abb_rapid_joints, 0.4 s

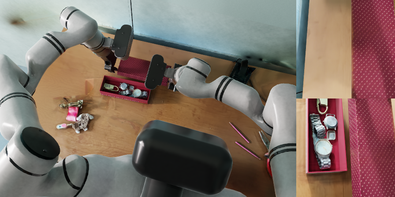R joints 80 110 -144 -58 -126 -57 165, 429 54 76, 38 20 -90, 92 -1 39, 28. L joints -40 -85 108 69 118 76 -114, 427 255 86, 22 -15 -96, -98 -3 -22, 43. Camera -26 13 1010, 35 10 -93, 27 -96 0
T_ROB_R: MoveAbsJ [79.9,110.2,-144.0,-58.4,-125.6,-56.9,164.7], vmax, fine, tool0;
T_ROB_R: g_MoveTo 28.5;
T_ROB_L: MoveAbsJ [-40.1,-84.9,108.2,69.3,117.9,75.8,-114.1], vmax, fine, tool0;
T_ROB_L: g_MoveTo 42.9;

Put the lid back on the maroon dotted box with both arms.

T_ROB_R: MoveAbsJ [78.0,115.9,-154.3,-77.9,-149.2,-61.6,194.2], vmax, fine, tool0;
T_ROB_R: g_MoveTo 28.9;
T_ROB_L: MoveAbsJ [-14.6,-80.7,107.0,103.8,128.9,73.2,-123.8], vmax, fine, tool0;
T_ROB_L: g_MoveTo 43.7;
